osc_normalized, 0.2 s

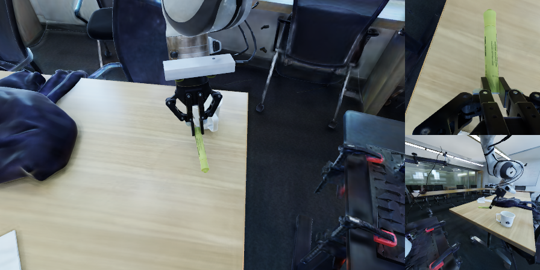R 580 -5 107, -22 36 -91, 88 48 -3, 18. Camera 440 391 564, 20 -63 -75, -95 -31 1

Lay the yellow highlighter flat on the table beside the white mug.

[-0.035, 0.111, -0.123, 0.015, 0.011, 0.005, 1.00]
